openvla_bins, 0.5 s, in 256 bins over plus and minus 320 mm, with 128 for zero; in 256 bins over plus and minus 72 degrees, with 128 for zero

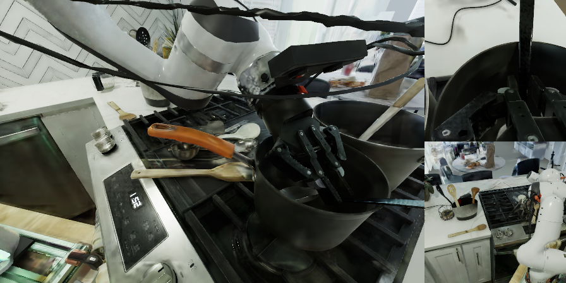R 170 69 237, 40 87 -29, -88 28 -37, 22. Camera 311, -3 -83 -55

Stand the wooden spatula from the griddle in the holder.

128 128 128 128 128 128 59
